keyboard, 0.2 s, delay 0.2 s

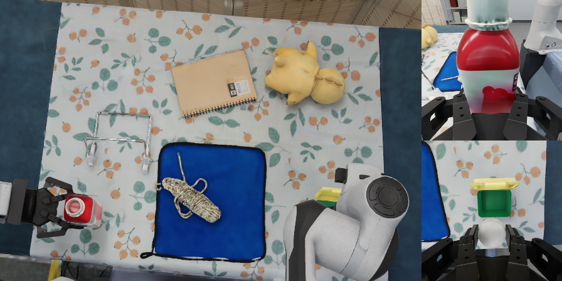R 285 1167 105, 0 100 -1, 99 -1 -13, 38. L -293 1191 121, 91 41 -8, -9 0 -100, 47. Camera 1356, 0 97 23, 100 0 0

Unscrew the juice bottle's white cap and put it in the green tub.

R> x37 L> a15 f16 s10 x40
